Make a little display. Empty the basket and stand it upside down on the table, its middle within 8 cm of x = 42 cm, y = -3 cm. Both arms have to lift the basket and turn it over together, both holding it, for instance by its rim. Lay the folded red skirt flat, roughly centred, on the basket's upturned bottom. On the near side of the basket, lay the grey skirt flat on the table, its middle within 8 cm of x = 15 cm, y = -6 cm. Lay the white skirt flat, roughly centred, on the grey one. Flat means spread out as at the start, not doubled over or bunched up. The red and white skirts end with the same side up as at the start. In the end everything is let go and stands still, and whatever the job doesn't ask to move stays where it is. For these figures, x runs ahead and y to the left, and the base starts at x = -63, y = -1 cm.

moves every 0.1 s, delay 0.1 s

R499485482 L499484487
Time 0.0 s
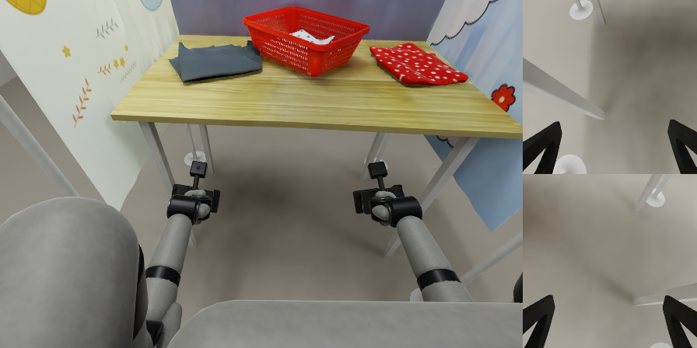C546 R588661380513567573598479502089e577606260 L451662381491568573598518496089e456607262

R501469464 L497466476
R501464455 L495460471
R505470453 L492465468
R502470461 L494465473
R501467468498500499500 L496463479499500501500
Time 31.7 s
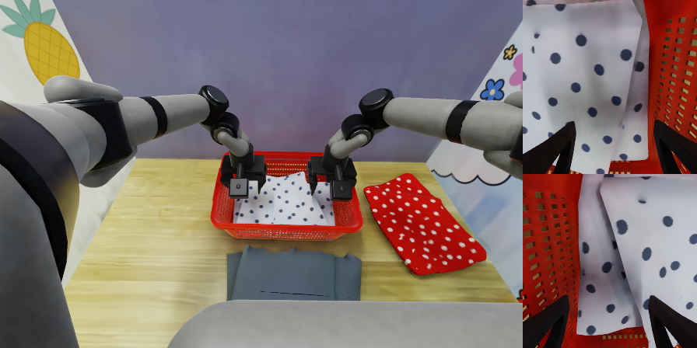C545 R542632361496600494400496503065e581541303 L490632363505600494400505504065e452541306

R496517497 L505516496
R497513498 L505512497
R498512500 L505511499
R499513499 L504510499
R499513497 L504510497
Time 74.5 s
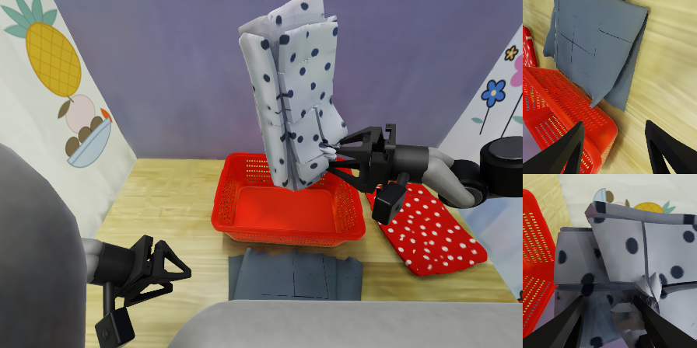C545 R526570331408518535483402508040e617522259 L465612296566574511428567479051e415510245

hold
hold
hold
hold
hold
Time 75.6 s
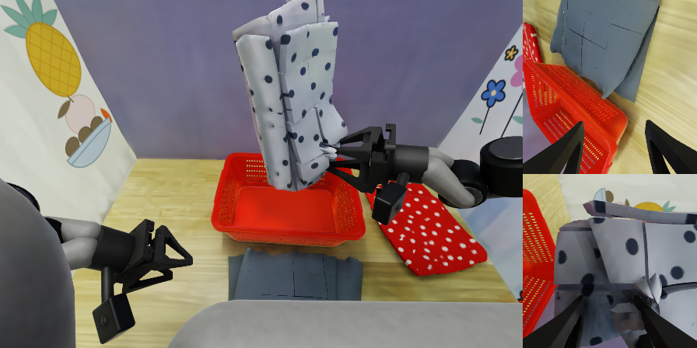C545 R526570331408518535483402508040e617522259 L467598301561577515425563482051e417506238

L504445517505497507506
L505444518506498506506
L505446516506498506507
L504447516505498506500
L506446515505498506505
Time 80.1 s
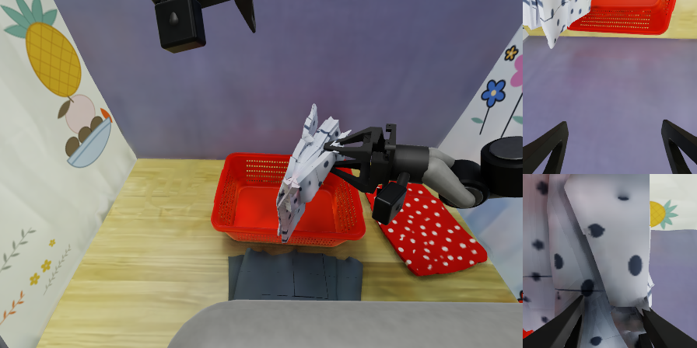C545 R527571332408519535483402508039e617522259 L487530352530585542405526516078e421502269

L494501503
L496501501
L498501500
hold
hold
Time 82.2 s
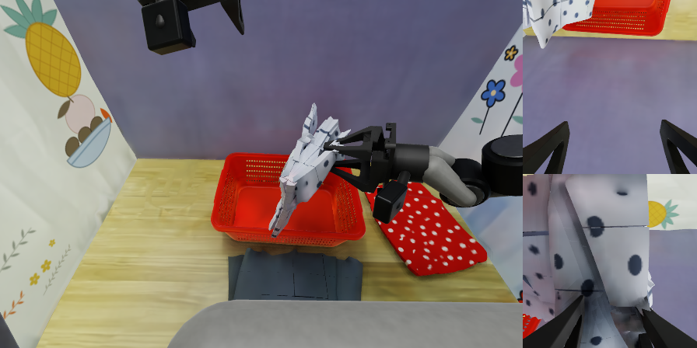C545 R526569331409523534479403511039e617521258 L480532352530586541405527513071e420502266

R496485497500498494490 L481510492495497497500
R495487496499497493490 L483512491495497497493
R493488493496496490490 L479516487493498497493
R492484493498495491490 L476518487492497498500
R489487489498494489490 L481521488492497497495
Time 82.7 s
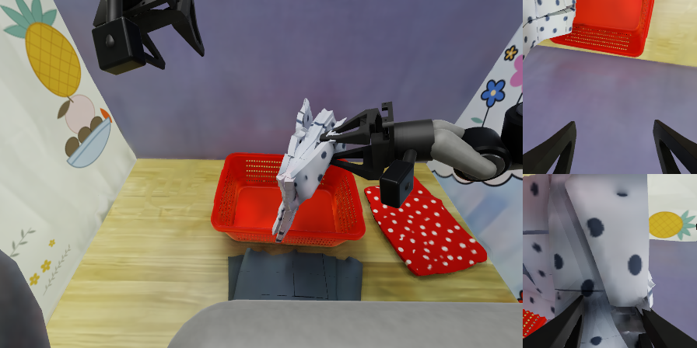C545 R524563329411537527466407515039e616515256 L468539347531589533405532504064e417503260

R488493485495493485490 L485525486491499496495
R483491482495491484490 L486531484490500496494
R483492483496490484490 L488531485491499497500
R481493481495490484490 L489531485492499497495
R482493481495490483490e490488513 L488531485492500497500
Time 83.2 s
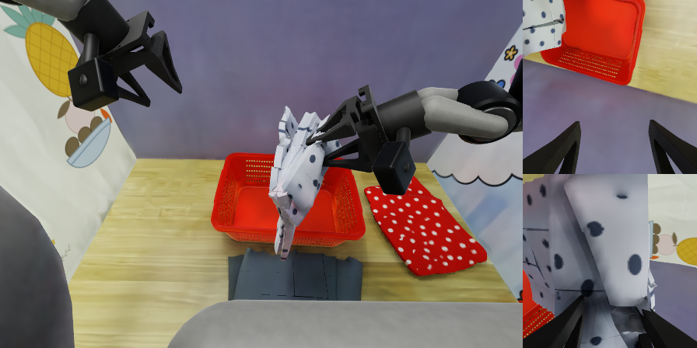C545 R518561321423562510440422519039e614511258 L461551341537591521408538497055e416505257

R482494481496491484490e488487514 L490533483491501498495
R484497484497492483490 L491534483492501498500
R490498491498495489490 L495522489495500498500
R490501491498496490490 L498523488495501498500
R489503489498496487490 L499529486495502498500
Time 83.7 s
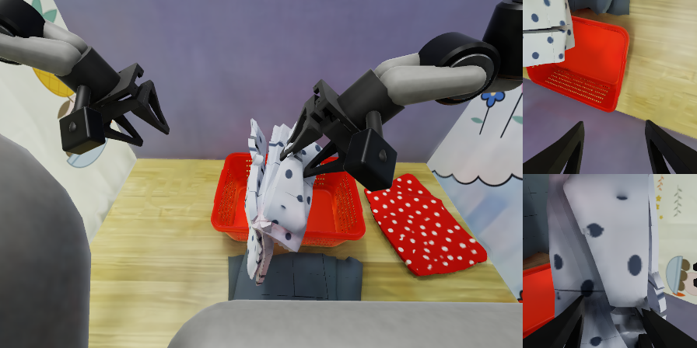C545 R510559313438579497422439515039e609507265 L456564335540591511409541493051e414507256

R489502489499496488490 L497529486495501499500
R488502487499496489490e486488512 L498529486495501498495
R488505484498496486490e483487514 L498530486496501498495
R489502487499495487490 L498529487496501498500
R489503490499496488490 L499531487496501498500
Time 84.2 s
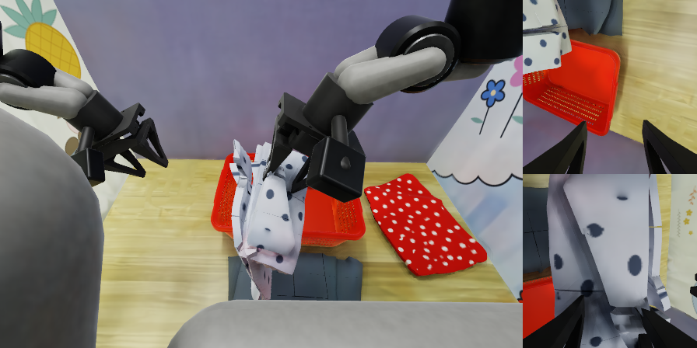C545 R504561306457590489410458511039e603503271 L454579328542590503410543492046e413510256

R489507491499497487490 L499532487496501498500
R489506490500497488490 L500531486496501498500
R490512491501497489490e480490513 L500532488497501499500
R491518495502498489490e478491514 L501533489
R491518497503498490490 L502533488498500499500
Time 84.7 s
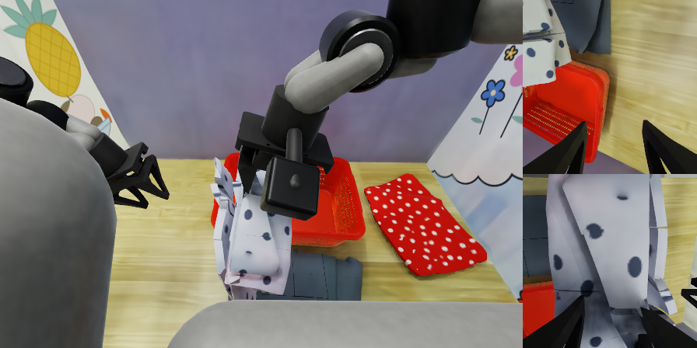C545 R498567301475596487403476508039e595501279 L452595323544590499410543492046e412514257

R495510499503499493490 L503520491
R498511501503500494490 L502516495
R498513503503500494490 L503517495
R498514501503499494490 L503518494
R498510501503499495490 L503515494
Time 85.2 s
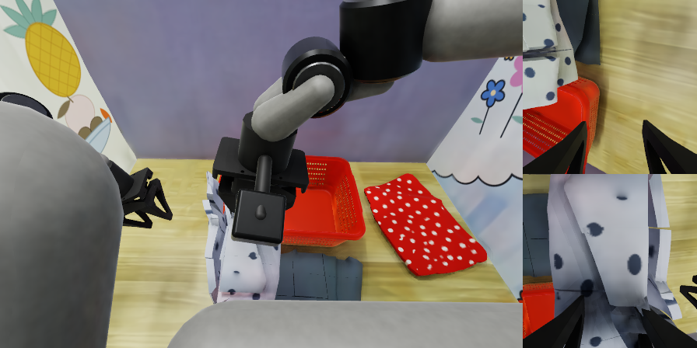C545 R495573301484598490401484506039e589500284 L452605320544590498411544491046e411517257

R499508502503500496490 L503511497
R499507503502500497490 L504509497
R500506503502500497490 L505508496
R500506504502500497490e491494501 L505508497
R500506503502500496490e491494500 L505508497
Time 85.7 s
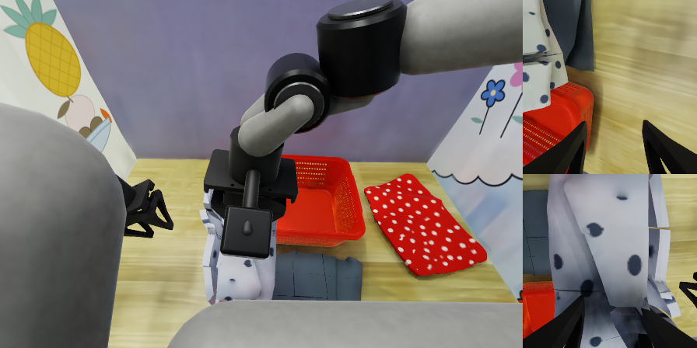C545 R495576300489599492401489505039e586500286 L451609319544590498410544491046e411518258

R499505503502500497490 L505508497
R500503502 L505505498
R501501502 L505503499
R502501503 L505501500
R502501503 L505501500
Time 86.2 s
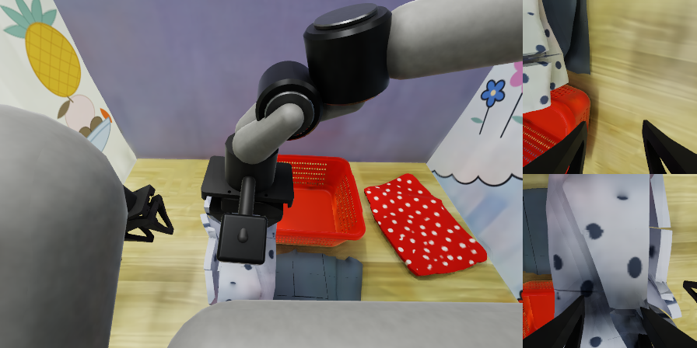C545 R494577300491599492401491505039e584499287 L451611318544590498410543490046e411519258

R502500503 L505501500
R501500503 L505501500
R501500503 L504500499
R501500502 L503500500
hold
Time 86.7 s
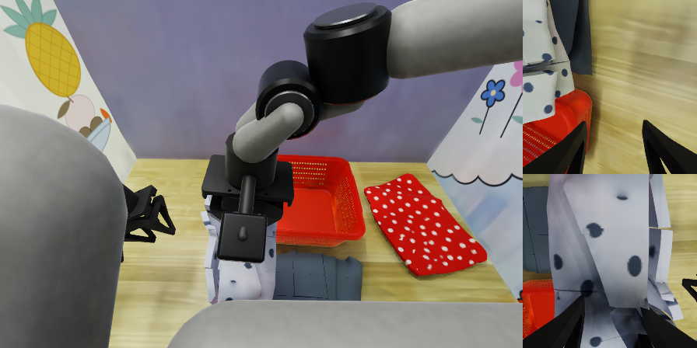C545 R494577301491599493401491505039e584499287 L452611318544590498411544491046e411519258

hold
hold
hold
hold
hold
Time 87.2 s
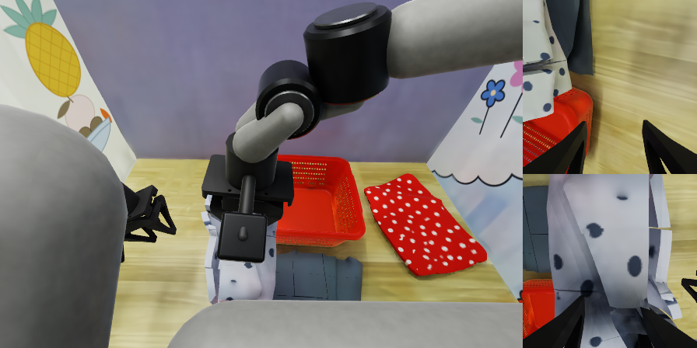C545 R494577301491599493401491505039e584499287 L452611318544590498411544491046e411519258

hold
hold
hold
hold
hold
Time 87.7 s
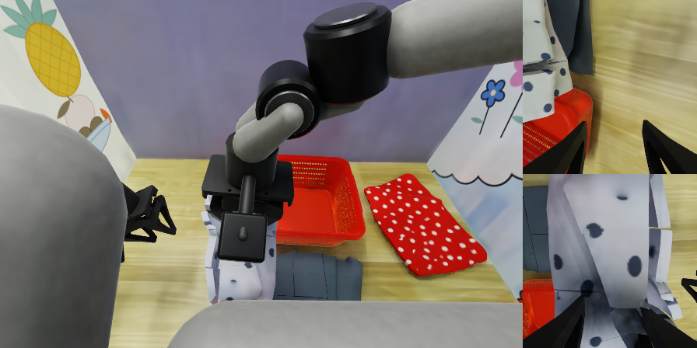C545 R494577301491599493401491505039e583499287 L452611318544590498411544491046e411519258

hold
hold
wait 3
R493511501501500499490
R486522502502500497490
R487527500
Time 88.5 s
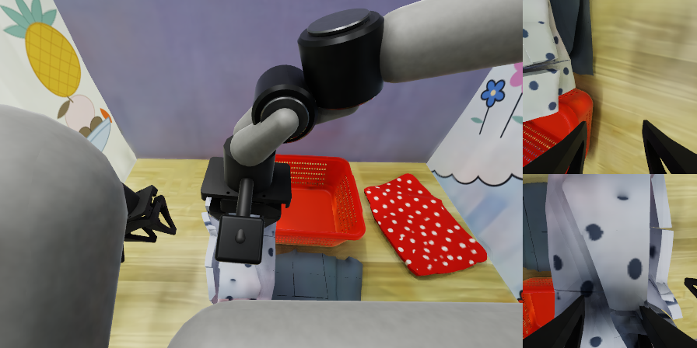C545 R493581302494600496400495506039e581500288 L452611318544590498411544491046e411519258

R491525499501499500490
R503523499
R510521500501501500490
R517519499
R521518498501501501490
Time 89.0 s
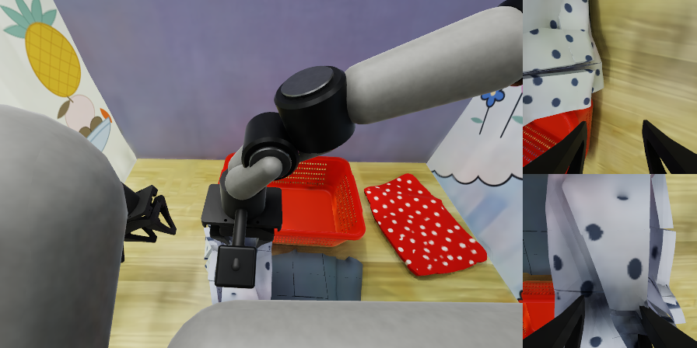C545 R495593303496600499400496505039e578503292 L452611318544590498411544491046e411519258

R522518496
R522519495500500501490
R522519496
R521519494500499501490
R521519494
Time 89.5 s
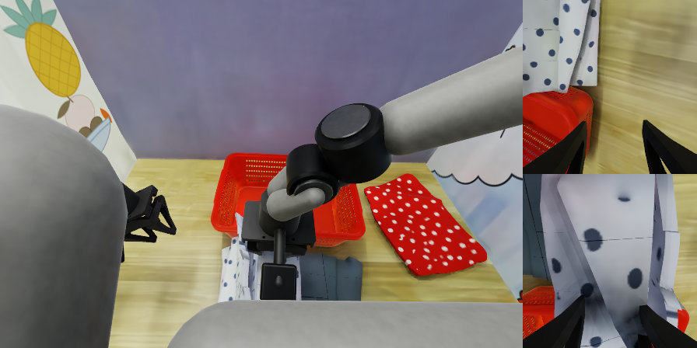C545 R508603303496600502400496506038e585504288 L452611318544590498411544491046e411519258

R521519494500500501490
R521520495
R519520495500500501490
R519520496
R519520497
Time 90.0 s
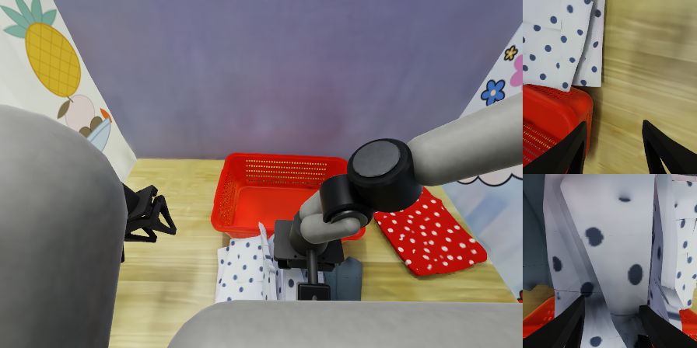C545 R519613301496600504400496505038e589506285 L452611318544590498411544491046e411519258

R520520500
R520520500500500501490
R520520499
R520520498
R519520499
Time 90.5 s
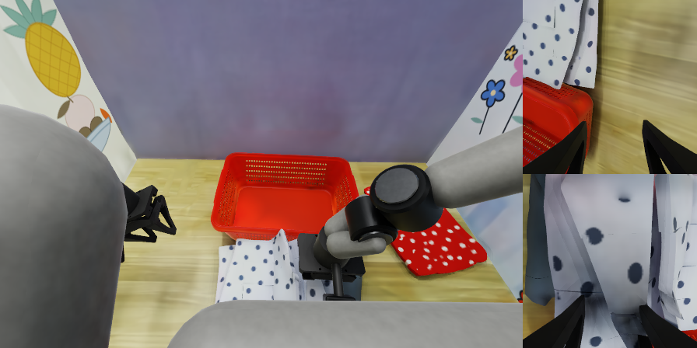C545 R529622302496600505400495504038e593509284 L452611318544590498411544491046e411519258

R518520498500501500490e513515497
R515518498e514516496
R513516496
R512514499
R511513499
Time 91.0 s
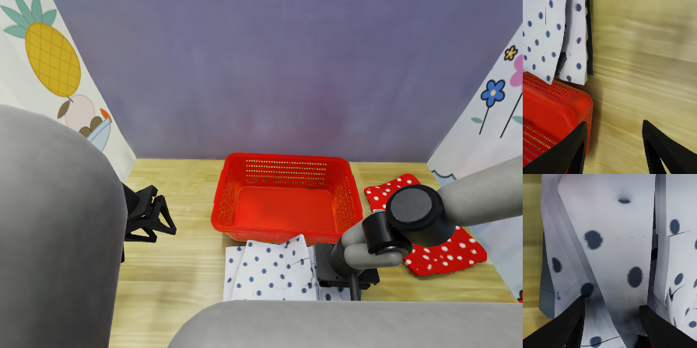C545 R537630302496600506400496505038e597514283 L452611318544590498411544491046e411519258

R506509497
R505508497e509511496
R505509497e510512496
R506509496498501501490
R504505498
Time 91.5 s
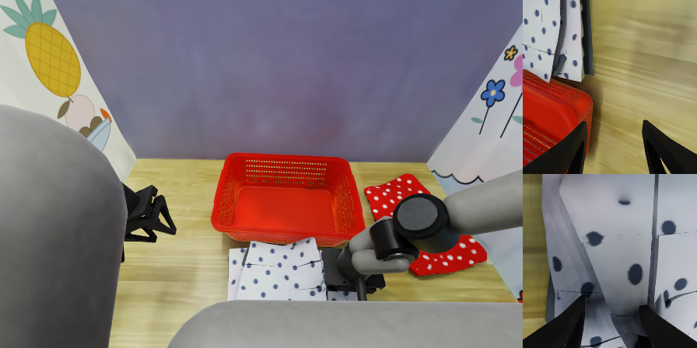C545 R540634301495600505400495505038e599518282 L452611318544590498411544491046e411519258

R504505500
R504506499
R505507499e507509497
R504507499e507510497
R503505498
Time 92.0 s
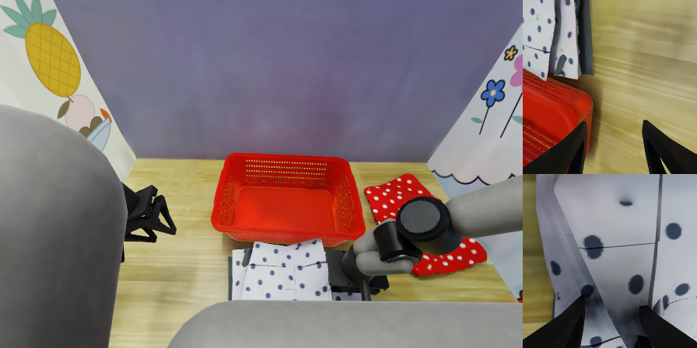C545 R542637302495600505400494505038e600519282 L452611318544590498411544491046e411519258

R501503498
R500502499
R500502499
hold
hold
hold
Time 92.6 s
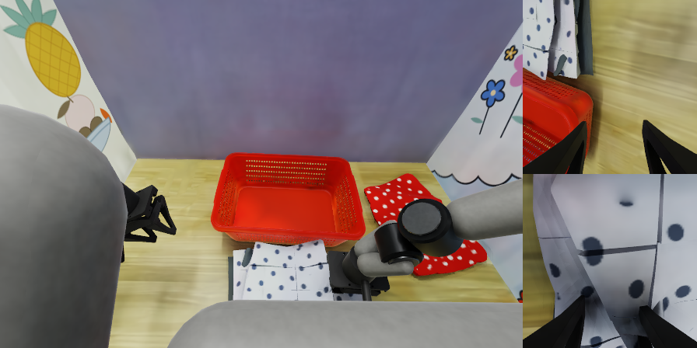C545 R542637302495600505400495505038e601520281 L452611318544590498411544491046e410520258

hold
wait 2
R500500499499500500518 L502501506501499495500
R500500499499500500518 L504501512503497491500
R500498499499500500521 L505503515503496489500
R500497500500500500508 L504503514503496489500
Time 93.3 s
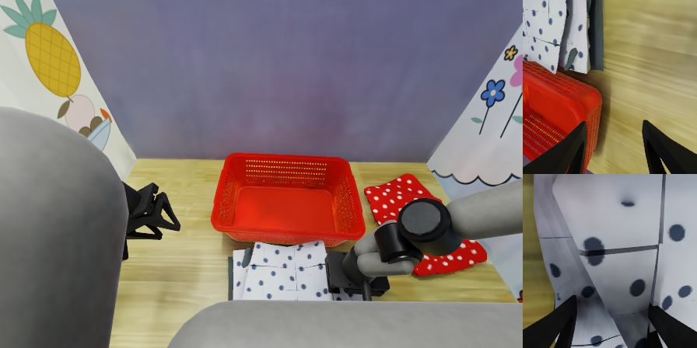C545 R542637302495600504400494505056e602520280 L455611321554584501416554490046e410522260

R500485501 L505503515504496489500
R500474501 L505503514504497490500
R501469504501500504500e510482478 L504503514503497490500
R503470509502501506500e512484475 L504503514503496489500
R510478511503503510500 L505504515503496489495
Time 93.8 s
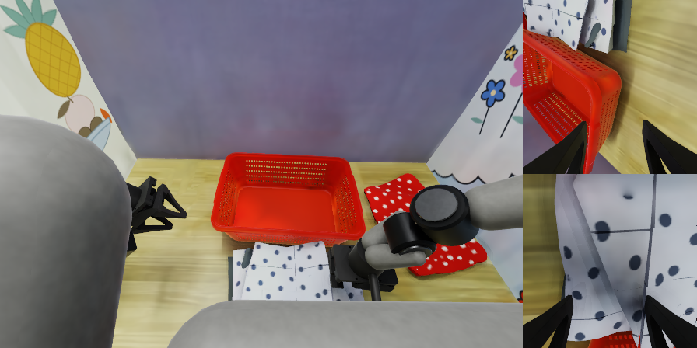C545 R544628302492600503401491506059e604515274 L457612329569572511429570488046e410529262

R510482514504503515500 L505504514503496489495
R514486517505504517496 L505503515504496489500
R517488521506505517500 L505503514504497489500e496526500
R517489520505504517495 L505503514504497489500e494536495
R515490518504504517500 L507507506501497488500
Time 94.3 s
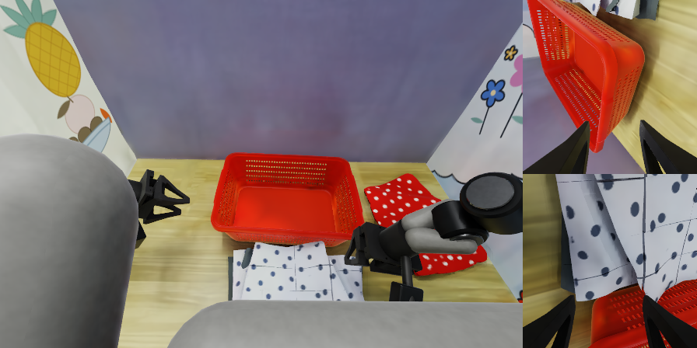C545 R550621310462592512408461509054e609512264 L458610340579556523444582493041e409540264

R515491516504504518500 L507514499498497488500
R515491515504504518500 L507512503500497489500
R516492515504504518500 L508507508501497489500
R515492516504504518500 L506507509502497489500
R513493516504504518493 L505506510502497490500e515547494
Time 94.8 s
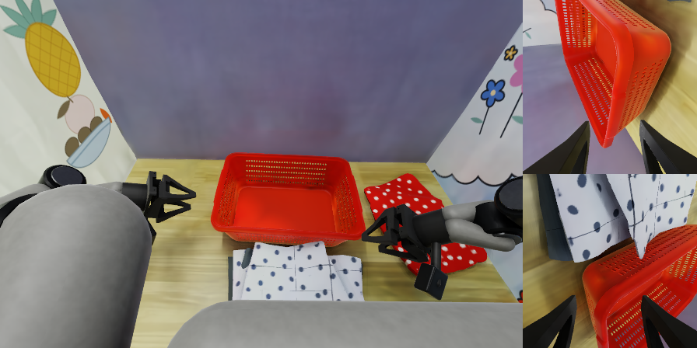C545 R558616318436573523427433511053e612517261 L462613344587540528461592492041e411561261

R512494517504503518493e519532492 L506509508502496490500
R509499520504503518495e532555481 L507509508502497490500
R510507516502504519500e535571476 L505507510502497490500e531549501
R516520512500504521500e530594471 L506504512503497489500
R518526514501502522500e516625461 L508506511502497489500
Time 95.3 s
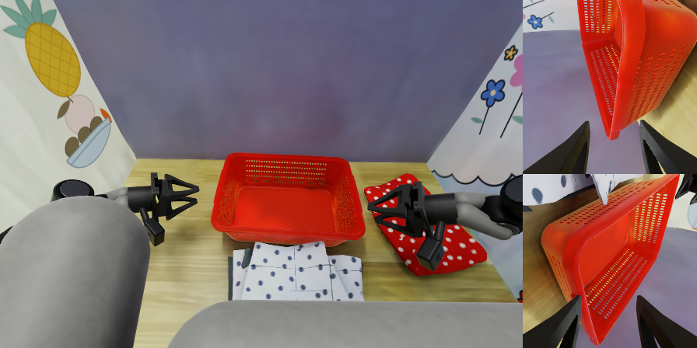C545 R560610333422552535448415509045e618534259 L463616349591525534475597495041e422582261

R513528515503501525495e501646460 L510505511502496488500e532538509
R510531511503501529495e484661461 L508508512503497490500e514527507
R510525502502502525500e479637460 L503505507502498494500
R520524505501507523500e465621467 L500503507502498495495e511516506
R519522507500508520500e464594481 L501502508502498494495e505517506
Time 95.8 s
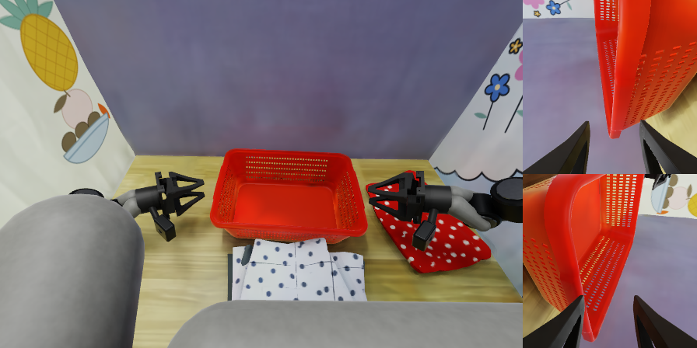C545 R561613345410526536473404502040e615569258 L462617355591512540489599496039e434596265

R505515511501506517500e463568499 L503503508502499494500
R495504509502501509500 L501504504502500497500
R500496515503502506500 L499503504502499497500
R501495514504501505500e483523513 L501502504502499496500
R501496513503501506500e480527512 L501502504501500496500e497507501
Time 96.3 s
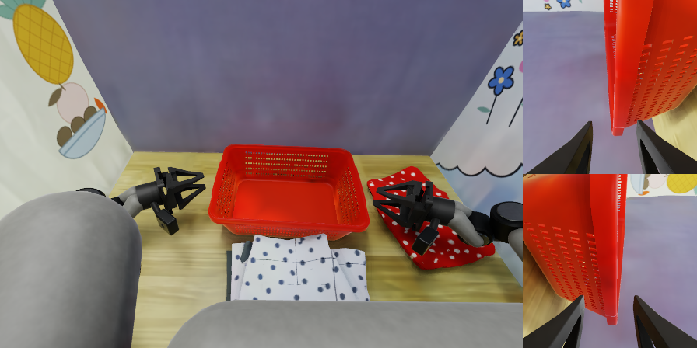C545 R566615348409510540491400503040e606591256 L466614356590504543496600499037e440599266

R498500511502501506500 L500503504501500497500e497505501
R499500511502501505500 L499502503501499498500
R500499511503501505500e482519513 L498502504501499498500
R500497511503501505500e472521516 L499503503501499498500
R498495508502501505500 L500502502
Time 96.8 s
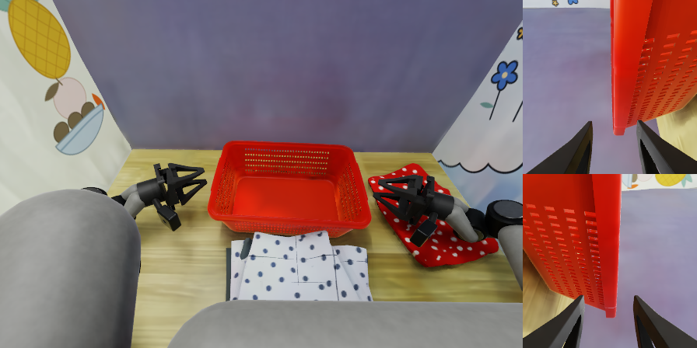C545 R569609351410501544500400501040e599592258 L468608359591500542500600500037e442594269

R497497505 Le497500499
R500498503 Le495497498
R500497503
R500496503 L498500500
R500497502
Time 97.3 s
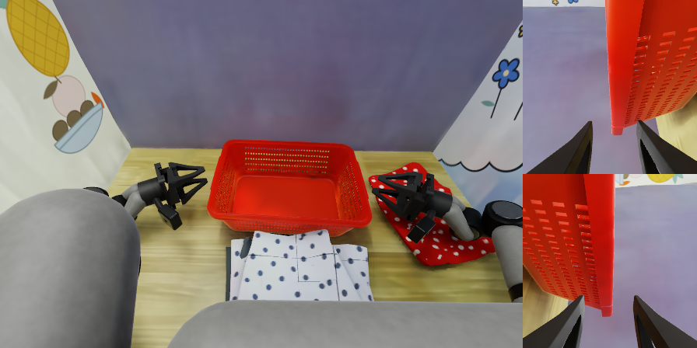C545 R568607352410499544502400501040e596594260 L469607359591500542500600500037e443594269

hold
hold
hold
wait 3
R494502502 L505501503
R488502505 L511501506
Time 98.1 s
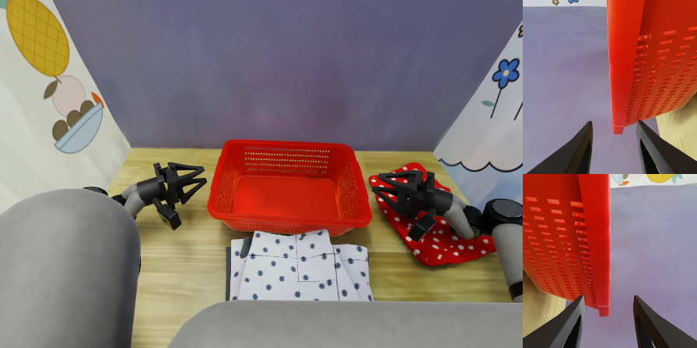C545 R568607352410499544501400501040e595594261 L469607359590499543501600500037e442594269

R490501504 L509501505
R489500504 L510502505e492496500
R489500504 L509502506e490495499
R487500504 L506502504
R492500503 L501500504
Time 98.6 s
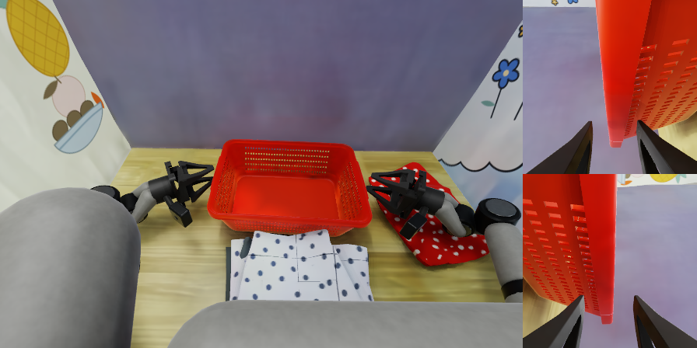C545 R564608354410500544501400501040e594594261 L473607362591499542501600500037e441593269

R493499503 L504501503
R492500504 L507502503
R490500504 L508502504
R489500504 L509501505
R492500503 L507502504
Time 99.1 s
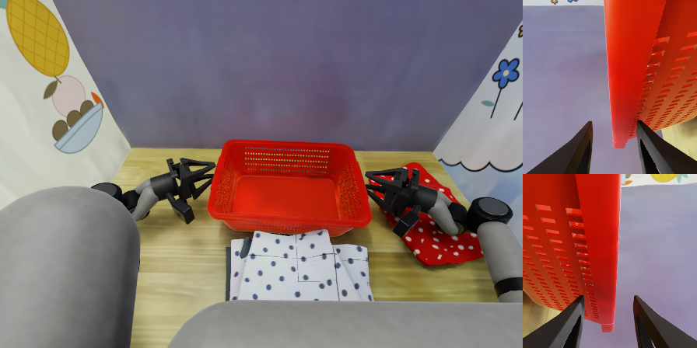C545 R561608355410500544501400501040e593595262 L475607363591499542501600501037e442593270

R495499502501500500460 L504502502499500500463e498499501
R497499501501500500460 L502502501499500500463e497499500
R497499501501500500476 L500503500499500501479
R497499501501500500486 L501502499500501500491
R497500501501500500486 L501502499500501500491
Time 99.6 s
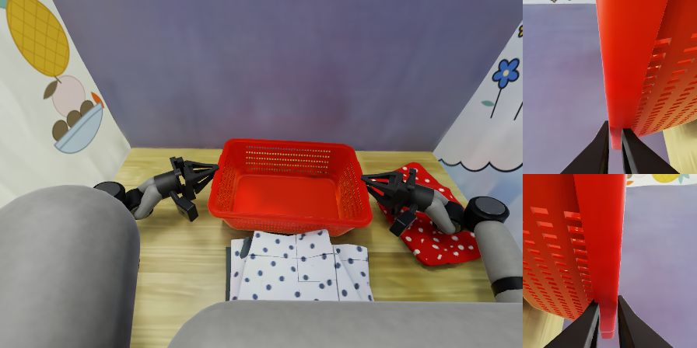C545 R560608356410500544500400501014e593595262 L476607364590499543501600500010e441593271

R498500501500500500487 L501501499500500500491
L502501499
L501503499
L501502500
L501502500
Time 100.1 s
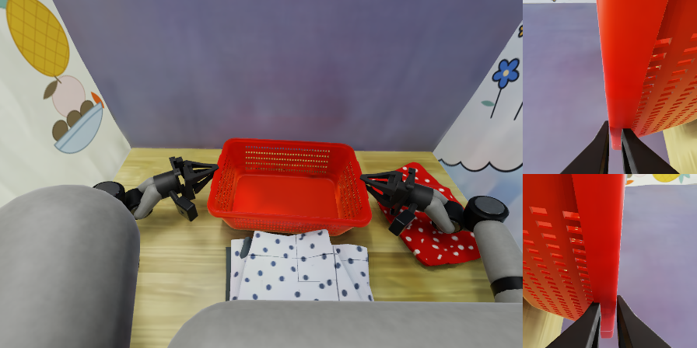C545 R560608356410500544500400501012e595593261 L476607364590499543501600500010e439591270

L501502500
L501502500
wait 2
R499486499497499501490 L501487500497500500491
R499471499494499501490 L501472499493500500491
R499472498489499501490 L501472498489501501491
R499484498484499500490 L501484497484502501491e458467490
R499491497481498500490 L501491495481502502491e459461493
R499488497482498500490 L500486495482502502491
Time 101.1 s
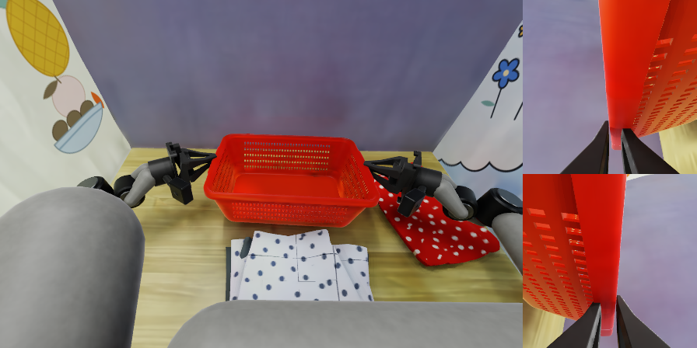C545 R560598357411509544503403525012e607583259 L475599364590510543501597475010e428582267

R499482500483498500490 L500481496483502502491
R499482501482498499490 L501481496482503501491
R499484501482497500490 L501484495482503500491
R499485502483496500490 L501485496483503499491
R500488503484496501490 L502488496483504498491
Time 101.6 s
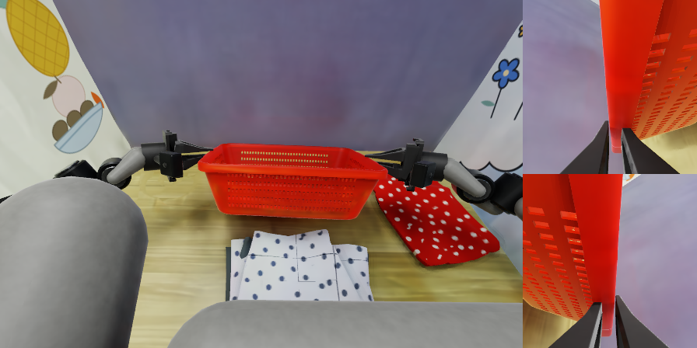C545 R559591357409520536504417556010e618566261 L474592363591524535499583444010e416564267

R501490504484496501491 L503491496482505497491
R500494504483496502491 L502494497482504496491
R499494504484495503491 L501495497483504495491
R499494504484495504491 L501495498483504494491
R499495504484496505491 L501496499483503494491
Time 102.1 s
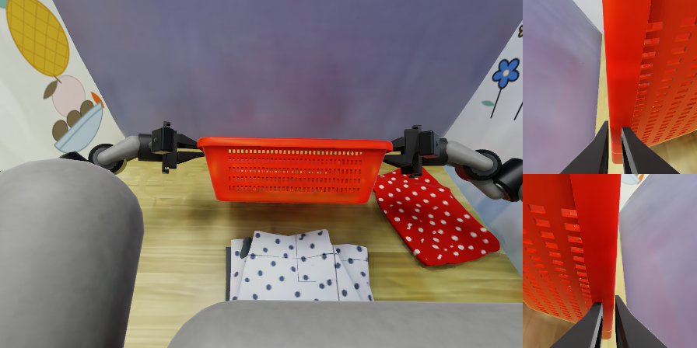C545 R558590358406525521502440580010e618558266 L474591360594527519499560420010e415556270

R500495504485496505491 L502496500483503493491
R500496503484496506491 L502496500483503492491
R500496503484496507491 L502497501483503492491
R501496503484497507491 L503497501483503492491
R500496502484498508491 L503497502483503491491
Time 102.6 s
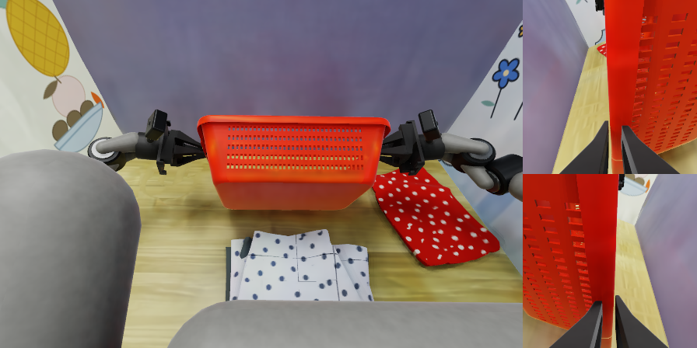C545 R558590359402519508501468595010e616558270 L474590359598519507500532405010e416556273

R501496502484498508491 L502497502483502491491
R500498502484498508491 L503497501483502490491
R501497502485499509491 L503497501483501490491
R500497501484500509491 L504496501484501490491
R500497502484500509491 L502498501483501490491
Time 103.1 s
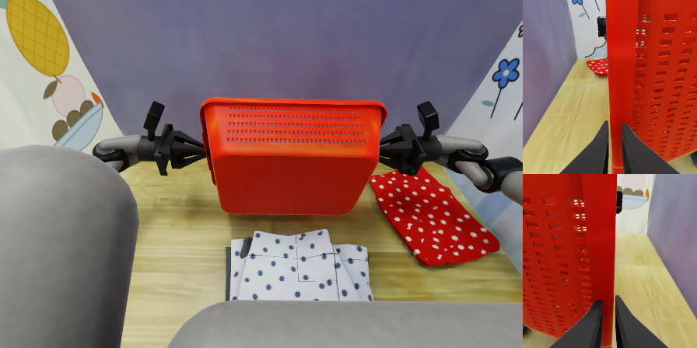C545 R558590359400505502502499600010e615559272 L474590359600506501501501400010e418557274

R501497503484500509491 L503497502483500490491
R501497503484501509491 L503496503483499490491
R501497503484502509491 L503496503483499490491
R501497504484502509491 L503496504483499490491
R502499506484503508491 L503498505483498491491
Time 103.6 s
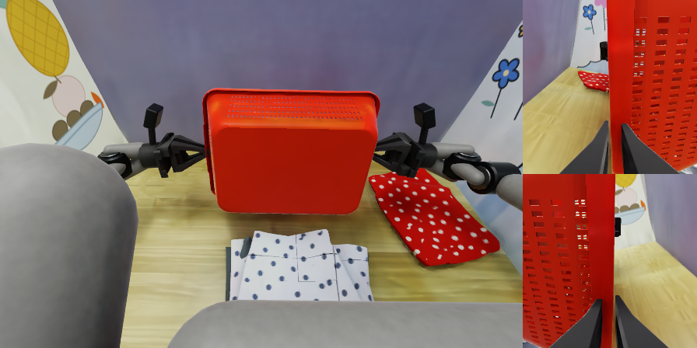C545 R558590360401490505502530595010e614560273 L474590360599490504501470405010e418557275

R501499507484503508491 L503500505483498491491
R500501507484504508491 L502502506483497492491
R501504508484505507491 L503504507483496492491
R500508508484505507491 L503506508483496492491
R500510508483505507491 L503510507482496493491
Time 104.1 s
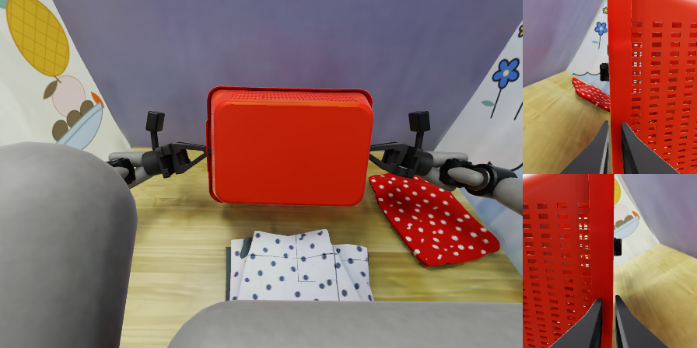C545 R558592362403481515501558581010e614560273 L474592363597480515500442419010e419558276

R499513508483505506491 L502514507482496493491
R498515508483505506491 L501516507482496494491
R497518509482506505491 L501518507482495495491
R496519508482506504491 L500519507481495496491
R496520508483506502491 L499520507481495497491
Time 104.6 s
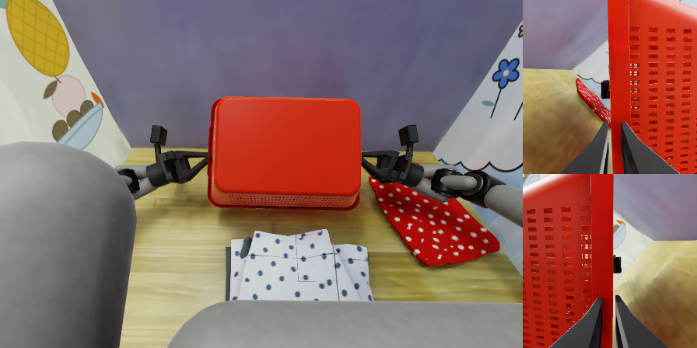C545 R557599366407480531502581558010e612562274 L472600366593480530501419442010e420560277

R495522507483505501491 L499521507481495498491
R495521507483505499491 L499520506482496501491
R495521506482506497491 L500518506482496502491
R496519506482505495491 L500516505482497504491
R495516506483503493491 L500514505482498505491
